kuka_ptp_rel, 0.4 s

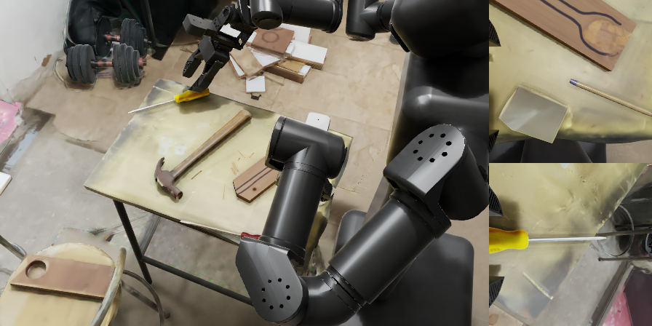R joints -41 -29 30 -92 -21 70 27, 607 -171 56, 50 38 -78, 61 -79 1, 56. L joints -58 51 -67 -150 63 89 -10, 221 85 60, -3 -30 -95, -100 4 2, 75. Camera 178 687 1023, 17 -54 -82, -95 -30 0

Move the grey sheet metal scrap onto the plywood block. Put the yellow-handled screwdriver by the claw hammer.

R: PTP_REL {A1 -0.12, A2 -0.07, A3 0.15, A4 0.04, A5 -0.61, A6 -0.07, A7 -0.38}
R: GRIP(54.5)
L: PTP_REL {A1 -13.43, A2 -11.95, A3 -16.08, A4 2.07, A5 1.57, A6 -0.62, A7 0.88}
L: GRIP(74.8)
